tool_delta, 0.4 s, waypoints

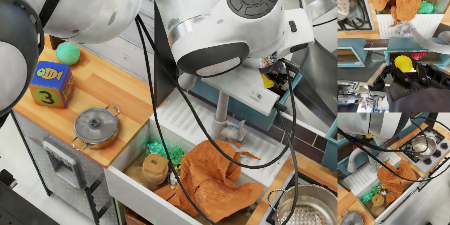R 194 745 637, 23 91 35, -82 -1 57, 60. Camera 941, 0 81 59, 100 0 0

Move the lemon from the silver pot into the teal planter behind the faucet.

R502498522500501499460
